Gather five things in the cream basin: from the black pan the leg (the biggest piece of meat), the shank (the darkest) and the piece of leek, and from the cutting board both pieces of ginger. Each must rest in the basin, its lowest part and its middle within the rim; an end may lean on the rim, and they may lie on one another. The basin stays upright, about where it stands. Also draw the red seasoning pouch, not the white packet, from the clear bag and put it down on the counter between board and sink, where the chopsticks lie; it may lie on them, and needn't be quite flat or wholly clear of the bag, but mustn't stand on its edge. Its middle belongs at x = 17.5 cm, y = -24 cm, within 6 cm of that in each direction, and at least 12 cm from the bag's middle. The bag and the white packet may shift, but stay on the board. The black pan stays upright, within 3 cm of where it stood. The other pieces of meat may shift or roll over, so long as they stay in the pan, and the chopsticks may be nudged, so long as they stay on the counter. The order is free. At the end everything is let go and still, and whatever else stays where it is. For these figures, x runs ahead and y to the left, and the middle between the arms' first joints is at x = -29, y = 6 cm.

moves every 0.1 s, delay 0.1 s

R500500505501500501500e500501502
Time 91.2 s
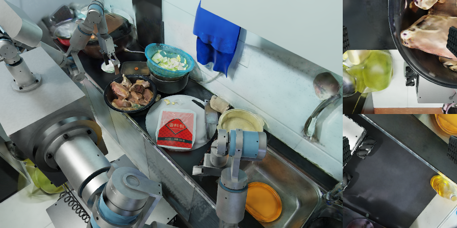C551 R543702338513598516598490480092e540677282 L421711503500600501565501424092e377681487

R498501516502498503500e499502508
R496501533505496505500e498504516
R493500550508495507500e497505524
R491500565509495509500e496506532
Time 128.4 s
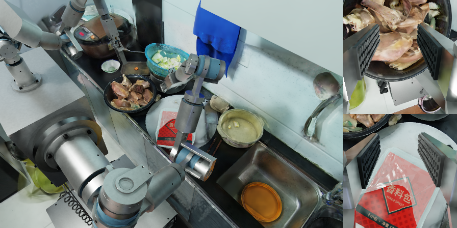C551 R500679437482581556592493539040e510673349 L442690491521596482548474416039e373660503

L526548455508526507500e535510482
L523547453509528506500e535510479
L520543454510527505500e534508478
L518537458510525504500e531506478
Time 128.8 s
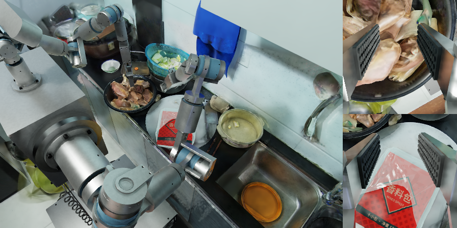C551 R500679437482581556592493539040e510673349 L452710472505599490513489401039e387663496

L515529464508522502500e526505480
L510521472506517501500e518504484
L505512484504510501500e511502490
L502505494501504501500e505500496
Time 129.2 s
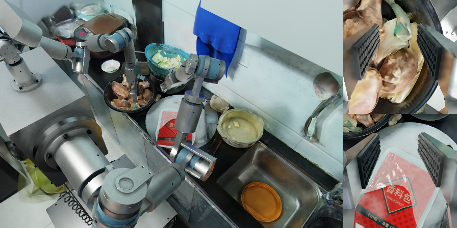C551 R500679437482581556592493539040e510673349 L458721459500600500484500401039e396665489

hold
hold
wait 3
L499501501499499501500
L499502501e501511491
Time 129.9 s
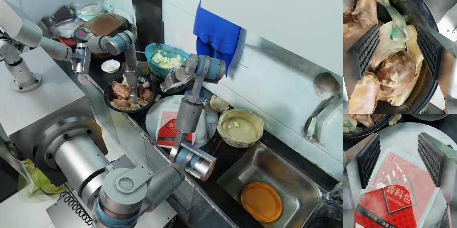C551 R500679437482581556592493539040e510673349 L458722458499600500483500402039e397666487

L499502501499499501500e502513488
L498503499498498502500
L499502500
L499502500499499501500
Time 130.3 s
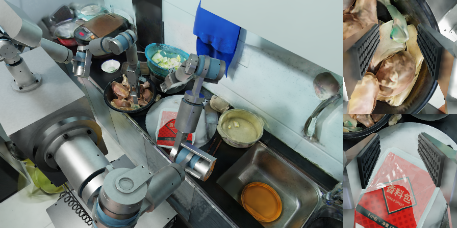C551 R500679437482581556592493539040e510673349 L458722458498600498485498401039e398669485

L498502501498499501500e501507493
L498502501498499502500e501508492
L499502500498498502500
L499502500
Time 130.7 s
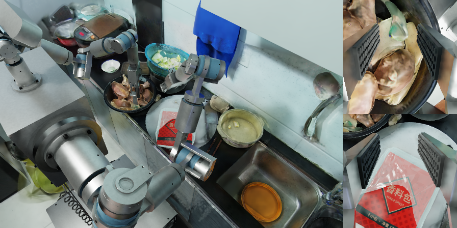C551 R500679437482581556592493539040e510673349 L457723459495600495487495401039e398671483

L499502501499499501500
L499502501499499502500
hold
L499501500499499501500
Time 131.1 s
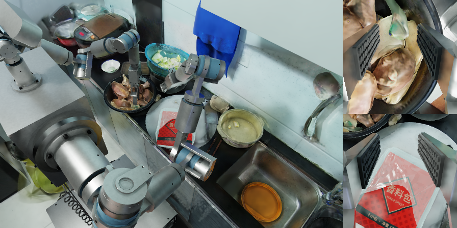C551 R500679437482581556592493539040e510673349 L457724459493600494488493401039e398671483

L499502500
L499502500498499501500
L499502500
L499502501499499501500e500504496
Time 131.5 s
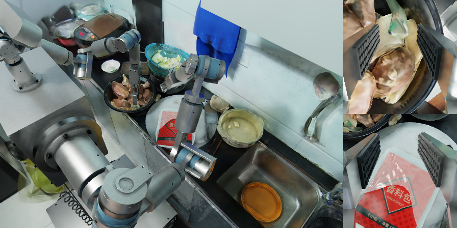C551 R500679437482581556592493539040e510673349 L456725459492599492490491401039e398671483

L498502501499499501500e501503496
L499502500499499501500
hold
L499501500499499501500
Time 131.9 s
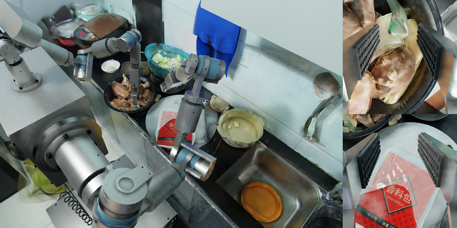C551 R500679437482581556592493539040e510673349 L456726459491599490491490401039e398672482

L499502500
L499502500
L499502500499500501500
L499503500
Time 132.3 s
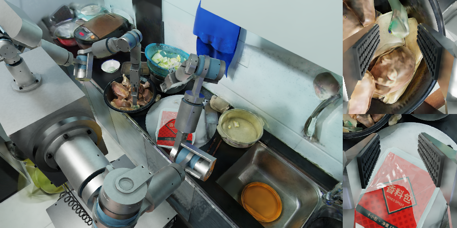C551 R500679437482581556592493539040e510673349 L456726459490599489492489401039e398672482

L499503500499499501500
L499502500
hold
L500502500
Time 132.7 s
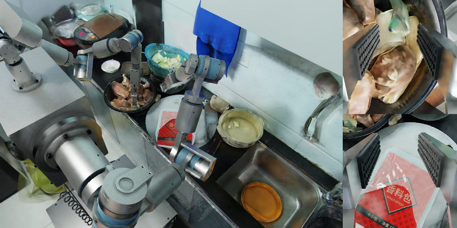C551 R500679437482581556592493539040e510673349 L455727460489599488493487401039e398672482

L500502500
L499502500
L499502500499499501500
L499503500
L500503499
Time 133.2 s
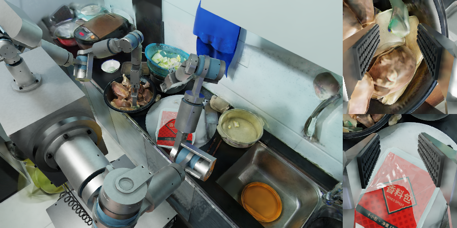C551 R500679437482581556592493539040e510673349 L455728460488598487494487401039e397672482

L500502499
hold
L500502500
L500502500
L499502500
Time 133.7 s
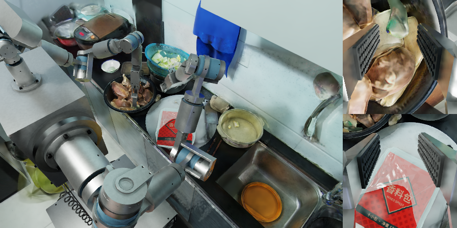C551 R500679437482581556592493539040e510673349 L455729459488598487494486401039e397673482

L499503500
L500503500
L500502500
L500502500
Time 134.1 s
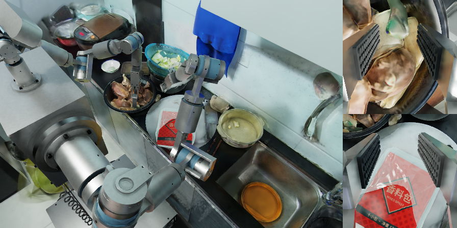C551 R500679437482581556592493539040e510673349 L455730459488598487494486401039e397673481

hold
L499502499
L499502499
L500503500
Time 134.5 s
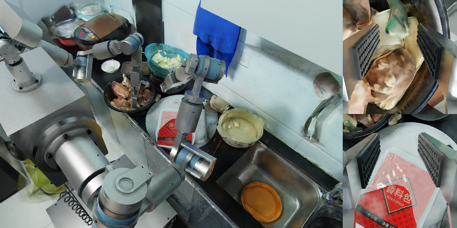C551 R500679437482581556592493539040e510673349 L454731459488598487494486401039e397674481

L500503500
L500502500
L500502500
L500502500
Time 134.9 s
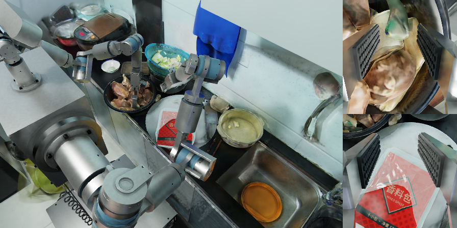C551 R500679437482581556592493539040e510673349 L455732459488598487494486401039e396674481

L499502499
L499502499
L500503500
L500503500
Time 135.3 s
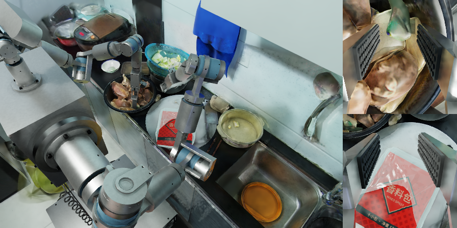C551 R500679437482581556592493539040e510673349 L454733459488598487493486401039e396674481

L500500500
L500500500
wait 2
L499500500500500500494
L498500500500500500494
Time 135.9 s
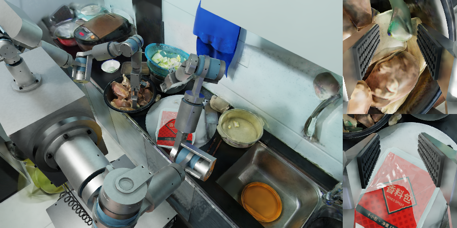C551 R500679437482581556592493539040e510673349 L454733459488598487493486401038e395675481

L497500500500500500495
L497500500
L498500500
L498500500
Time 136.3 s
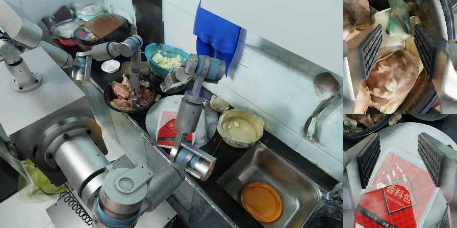C551 R500679437482581556592493539040e510673349 L454733459489598487493486401034e395675481

L498501500
L498502500
L498502500
L499502500
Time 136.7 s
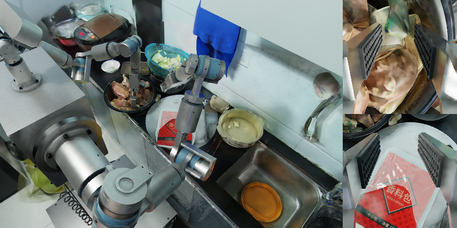C551 R500679437482581556592493539040e510673349 L453734458489598487493486401034e394676481

L499502500
L499502500
L500502500
L500502500
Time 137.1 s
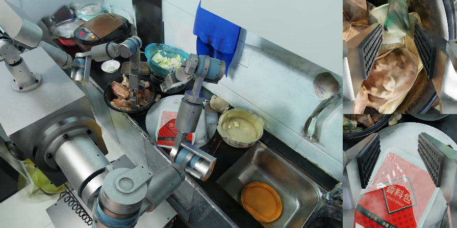C551 R500679437482581556592493539040e510673349 L452734458488598487493486401034e394676481

L500502500
L499503500
L500500500
L500500500
hold
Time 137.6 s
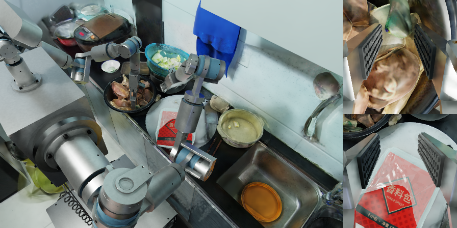C551 R500679437482581556592493539040e510673349 L452735459488598487493486401034e394676481

hold
L500501500500500500495
L500502500500500500495
L499501500500500500492
L499500500500500500492
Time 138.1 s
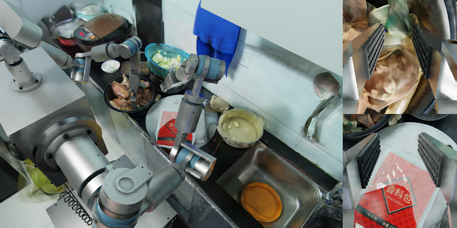C551 R500679437482581556592493539040e510673349 L453735458488598487493486401029e394676481

L499491501500500500492
L500480502500500500492
L503467503500500500492
L507458502500500500492
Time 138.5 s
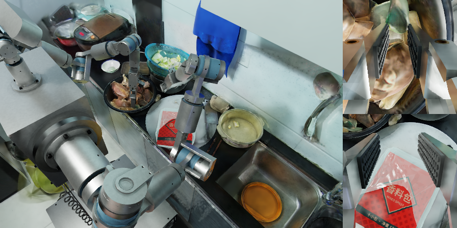C551 R500679437482581556592493539040e510673349 L452730459488598487494486401018e395674482

L511466501500500500493
L513476500500500500494
L508488499500500500495
L503496500501500500495
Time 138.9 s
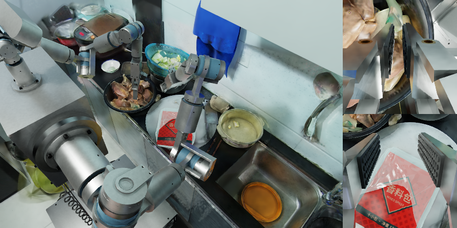C551 R500679437482581556592493539040e510673349 L457717459488598487493486401007e402667482

L500500500500500500495
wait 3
L500500500500500500506
L498506501500500500535
L496512501500500500535
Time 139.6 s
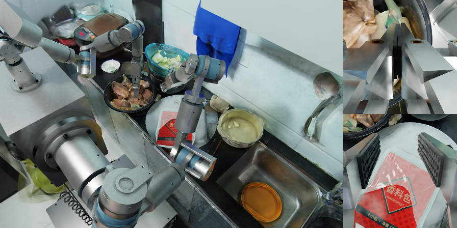C551 R500679437482581556592493539040e510673349 L457717459488598487494486401004e402667482

L495514500501500500526
L496509500501500500508
L497510500
L497513500
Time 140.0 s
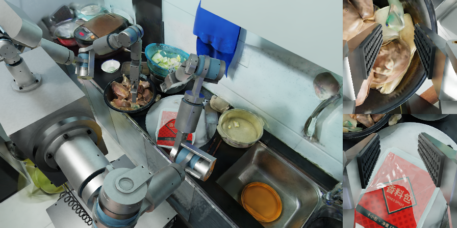C551 R500679437482581556592493539040e510673349 L455722459488598488494487401033e400670482

L496514500
L496514500
L496514500
L496514500
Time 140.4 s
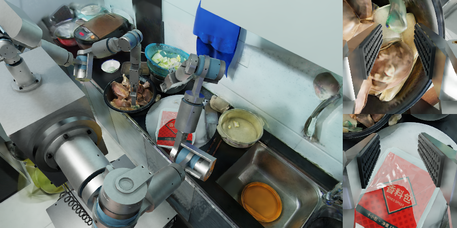C551 R500679437482581556592493539040e510673349 L454727459488598487494487401033e397673482

L497510500
L498510500
L498513499
L498514498
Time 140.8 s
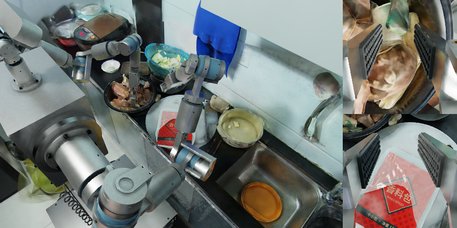C551 R500679437482581556592493539040e510673349 L453732459488598487494487401033e395675482

L498510498
L499504499500501500495
L500501500500501500495
L500500500500500500492
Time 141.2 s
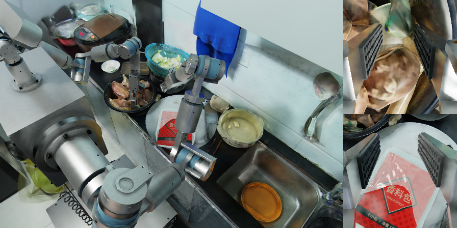C551 R500679437482581556592493539040e510673349 L452735459488599488493487401032e393676481

L500500500500500500492
L500500500500500500492
L500501500500500500492
L500500500500500500492
